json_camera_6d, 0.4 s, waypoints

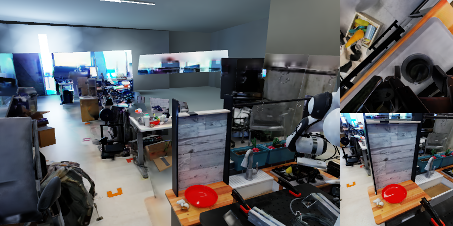R 814 418 1191, 1 97 24, -91 -10 41, 51. Camera 691, 0 -97 -24
{"arm": {"position": [0.814, 0.418, 1.191], "rotation": [-0.423, 0.224, -0.878, -0.906, -0.098, 0.411], "gripper": 0.051}}

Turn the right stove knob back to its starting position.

{"arm": {"position": [0.840, 0.374, 1.190], "rotation": [-0.414, 0.287, -0.864, -0.908, -0.069, 0.413], "gripper": 0.051}}
